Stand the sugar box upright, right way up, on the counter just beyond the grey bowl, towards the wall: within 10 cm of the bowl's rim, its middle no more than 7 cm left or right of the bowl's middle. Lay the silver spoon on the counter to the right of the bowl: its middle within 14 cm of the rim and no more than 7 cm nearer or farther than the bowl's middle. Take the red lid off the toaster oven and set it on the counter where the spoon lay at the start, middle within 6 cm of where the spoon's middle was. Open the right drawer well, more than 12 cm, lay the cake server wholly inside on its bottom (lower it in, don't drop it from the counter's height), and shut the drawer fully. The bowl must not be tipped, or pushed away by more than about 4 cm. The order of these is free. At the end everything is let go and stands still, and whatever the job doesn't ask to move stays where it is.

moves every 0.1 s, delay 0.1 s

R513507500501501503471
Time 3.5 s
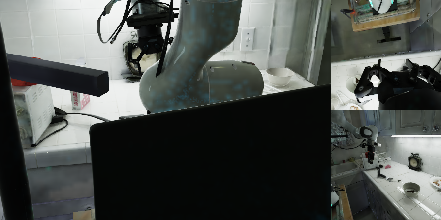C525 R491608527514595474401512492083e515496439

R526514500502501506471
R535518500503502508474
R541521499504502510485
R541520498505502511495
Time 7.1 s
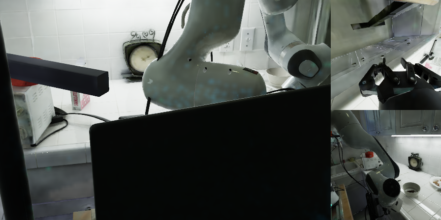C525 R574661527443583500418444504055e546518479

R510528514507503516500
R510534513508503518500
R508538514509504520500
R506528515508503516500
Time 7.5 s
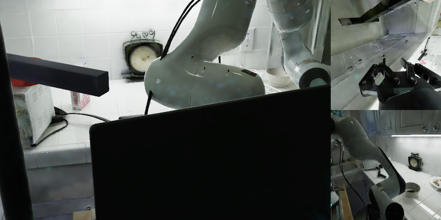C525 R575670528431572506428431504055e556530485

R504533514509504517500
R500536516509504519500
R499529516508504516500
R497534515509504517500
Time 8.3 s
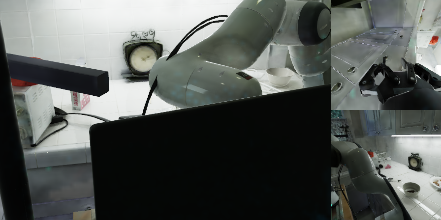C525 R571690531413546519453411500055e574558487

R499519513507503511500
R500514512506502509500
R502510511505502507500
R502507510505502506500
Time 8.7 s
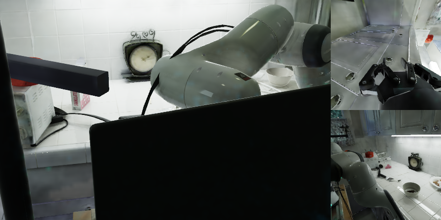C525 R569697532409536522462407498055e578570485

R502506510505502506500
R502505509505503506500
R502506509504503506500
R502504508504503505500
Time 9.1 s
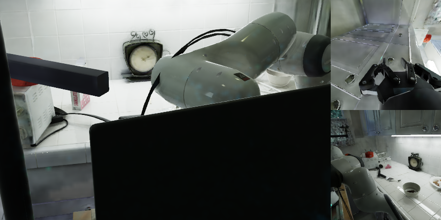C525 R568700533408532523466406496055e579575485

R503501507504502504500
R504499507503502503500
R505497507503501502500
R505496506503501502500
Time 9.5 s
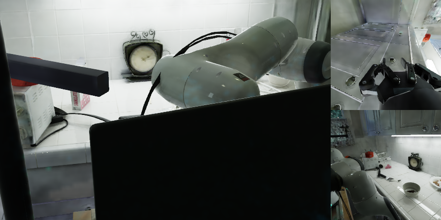C525 R568702534408530524468405496055e580579484

R504495506503501502500
R503497504502502502500
R502499502
hold
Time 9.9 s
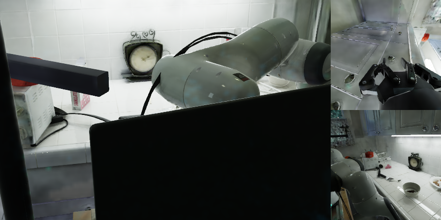C525 R569701535408529525469405494055e580579483

hold
hold
hold
hold
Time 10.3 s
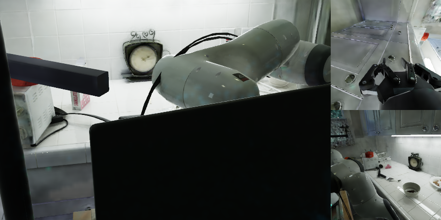C525 R569701535408527526470405494055e580580483

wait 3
R490502505
R482504509
R478506511
R477509510
R479511508
R482511506498500497500
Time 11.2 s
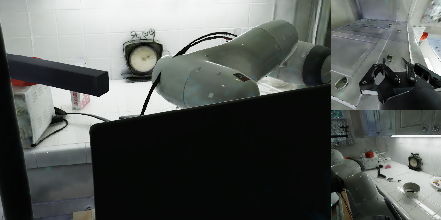C525 R564701539407525526472404493055e579580484

R485509504498500497500
R488508503499500497500
R489508503499500497500
R489508503499500497500
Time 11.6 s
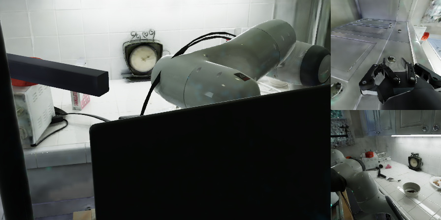C525 R560702541407525526472404493055e578581486

R489509503498500497500
R490509502498500497500
R493508500498501497500
R495507499498501497500
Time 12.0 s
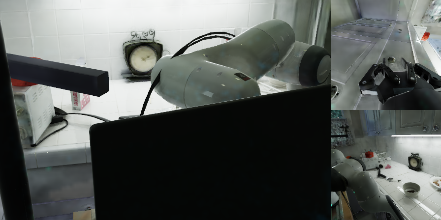C525 R558703542407525526472404492055e577581486

R496506499498501497500
R497506499498500497500
R497506499499500497500
R497504499
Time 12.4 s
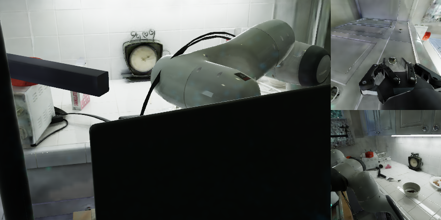C525 R557703542407525526472404493055e577581487

R497502499
hold
R500498500
R501496500
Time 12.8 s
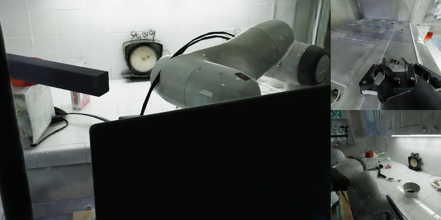C525 R556705541407527526470405494055e577581487

R501496500
R501497499
hold
hold
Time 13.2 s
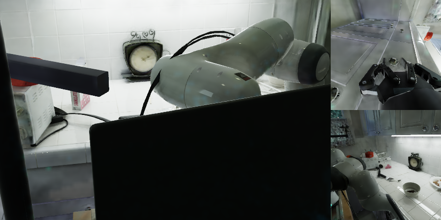C525 R556704542407528526470405493055e576580487

hold
R500501499499500500460
R501501500500500500460
R501501500500500500460
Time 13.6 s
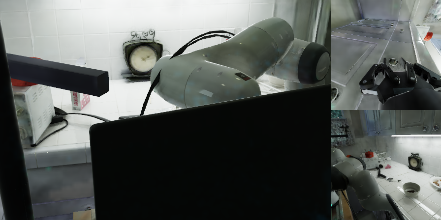C525 R556704541407528526470405494046e576579487

R501500500500500500460
R501500500500500500468
R501500500500500500469
R501500500500500500469
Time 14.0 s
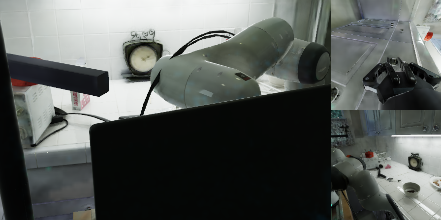C525 R556704541407528526470405494030e577579487

R503500487500500500469
R504500475
R507500460
R509500448
R508500450
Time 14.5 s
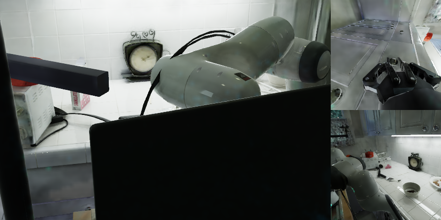C525 R557704537408528526469405494030e577578486

R509500447
R509500445
R508500452
R508500450
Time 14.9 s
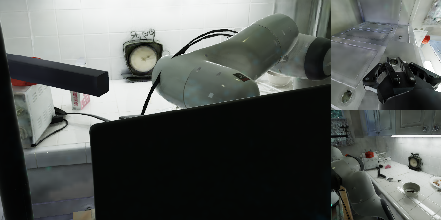C525 R559704527408528527469405494030e580576484

R509500448
R508499454
R508499451
R508499452
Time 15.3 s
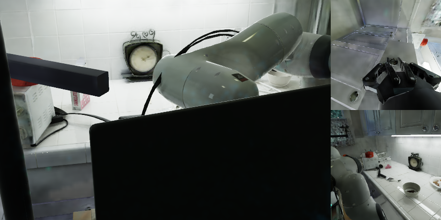C525 R562704514408528528469405494030e583574480

R508499454
R506499464
R505499468
R504499473
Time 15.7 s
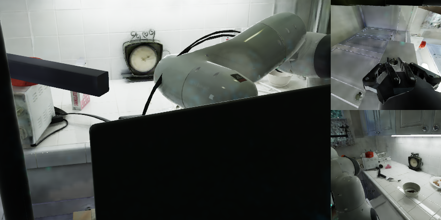C525 R564704504408528528469405494030e585573477

R504499475
R504499476
R504499476
R504499477
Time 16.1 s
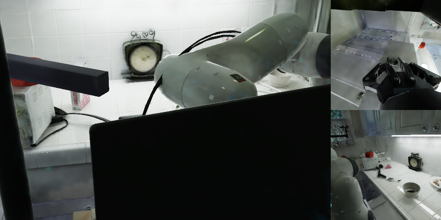C525 R565704499408528528469405494030e586573476

R503499478
R503499478
R503499479
R503499482
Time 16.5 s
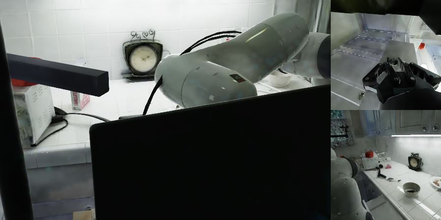C525 R565704496408528528469405494030e586573475

R502499485
R502499487
R501499489
R501499489
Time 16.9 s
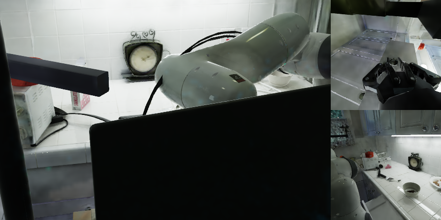C525 R566704495408528528469405494030e587573474

R501499489
R501499490
R501499492
R500499496
hold
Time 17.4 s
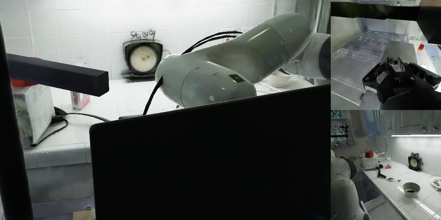C525 R566704492408528526469405494030e587573473

R499499502
R499499503
R499499503
R499499503500500500529
R499499503500500500529
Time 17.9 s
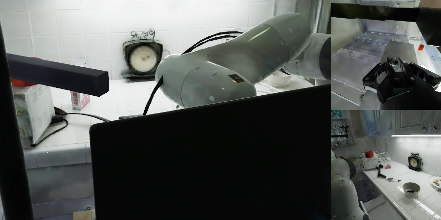C525 R566704491408528526469405494030e587573473

R499499503500500500529
R500499505500501500522
R514495502500501500512
R528492499
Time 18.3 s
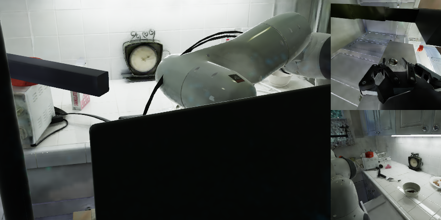C525 R566704491407528525469405493058e588573473

R528492498
R536489499
R541488501499503502500
R545487503498503503500
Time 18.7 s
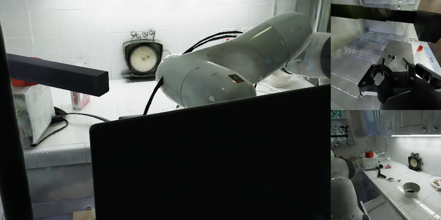C525 R573702491408530524468406492060e588572472

R544470506498501497500
R541455507499500492500
R528437510499498485500
R516422513499497481500
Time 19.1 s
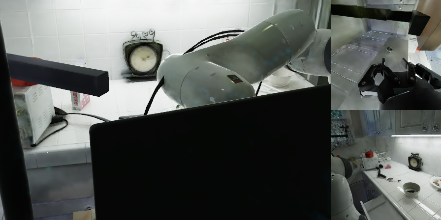C525 R587694493409534525463408490060e588567469

R495419520496499478500
R478422526494502477500
R458433534490508480500
R446444539488513483500
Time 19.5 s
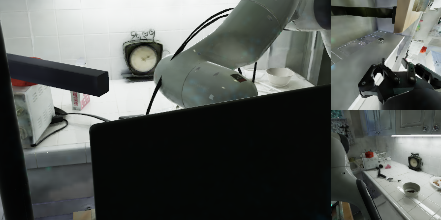C525 R590671500417551522446417489060e578541471

R446459537488516486500
R451470532490516489500
R458477528491516490500
R471485520493514493500
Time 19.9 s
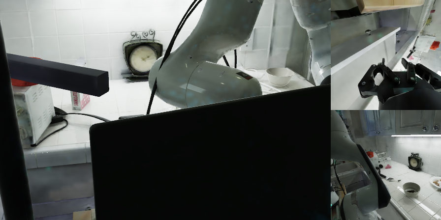C525 R575658512427565522434425502060e559519470

R474485522493514493500
R475485525493514493500
R472483530493515492500
R476485526494513493500
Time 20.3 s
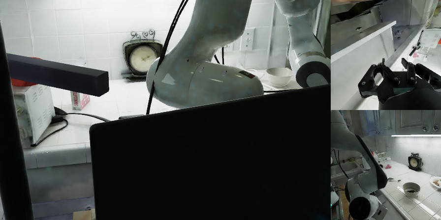C525 R566654519434571524430430512060e549511466

R474484526494513493500
R473483527493514493500
R471483529493515492500
R475485524494514493500
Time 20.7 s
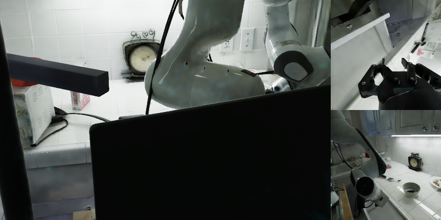C525 R559650525440576524426435520060e542506463

R472486524494514493500
R471487523493515493500
R468487525493515493500
R473489522494513494500
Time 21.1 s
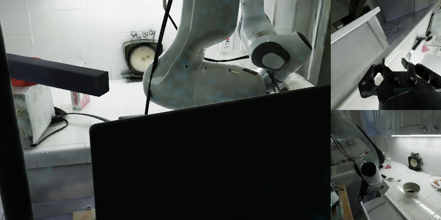C525 R548646534449583523423444531060e533502459

R471490522494514494500
R470492521494515493500
R466492522493515492500
R471494517494513494500
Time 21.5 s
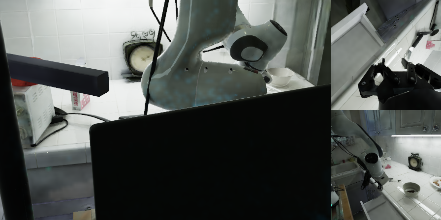C525 R540643540456587523423450540060e528501456

R469495516494512494500
R469496516493513493500
R466497517492514492500
R471498515494512493500
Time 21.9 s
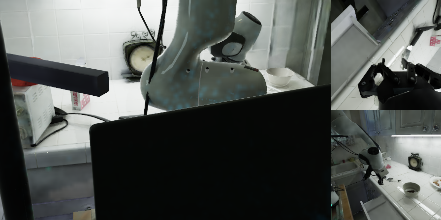C525 R529642545463591521424458549060e524500455

R468499515494512493500
R468501515494513493500
R464502517493514493500
R469503516495512495500
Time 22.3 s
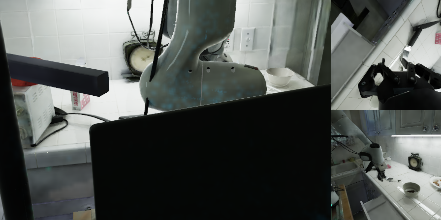C525 R516641550474595516425469558060e520500456

R467505517495512495500
R466508519494513494500
R462511521493514494500
R466511520495512495500
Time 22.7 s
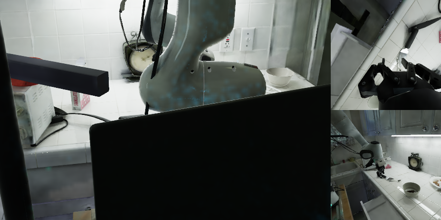C525 R505640552482598513428478566060e517500457

R464513520495512495500
R464513521494513495500
R462513521493514494500
R467513518493512496500
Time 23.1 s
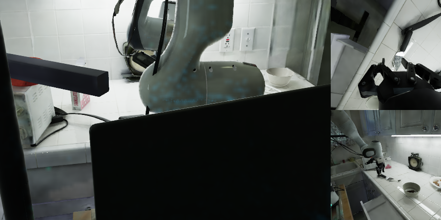C525 R493641555489599510432485572060e514502461

R471512517493511496500
R476512515493510496500
R480511514493510496500
R482510513494509496500
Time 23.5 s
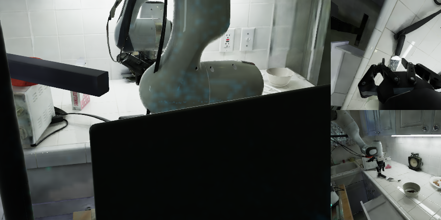C525 R483643558494600507437491577060e511504466

R485510511495508497500
R488509510495507497500
R491509508495507498500
R492508508496506498500
